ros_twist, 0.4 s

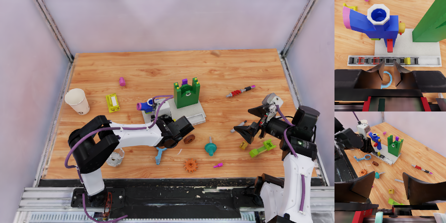R 228 -237 215, 63 75 -21, 76 -64 0, 85. L 286 67 66, 80 25 -54, 30 -95 0, 27. Camera -179 3 955, 51 4 -86, 1 -100 -4

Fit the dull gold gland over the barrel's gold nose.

right_twist: {linear: {x: 0.006, y: -0.041, z: -0.106}, angular: {x: -0.44, y: 0.43, z: -0.16}}
right_gripper: {position: 0.074}
left_twist: {linear: {x: 0.000, y: 0.000, z: 0.000}, angular: {x: 0.00, y: 0.00, z: 0.00}}
left_gripper: {position: 0.028}
